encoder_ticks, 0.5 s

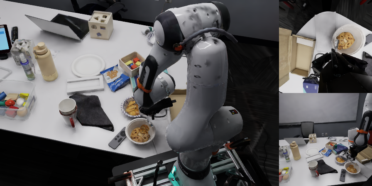R joints 2 17 3 -157 -15 166 21, 339 39 96, -13 -7 -99, 3 100 -7, 0. Camera -365 333 1159, 62 -20 -76, -29 -96 1
2071,2241,2087,265,1881,3937,2282,0

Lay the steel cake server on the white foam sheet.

2050,2261,2118,301,1947,3950,2266,25
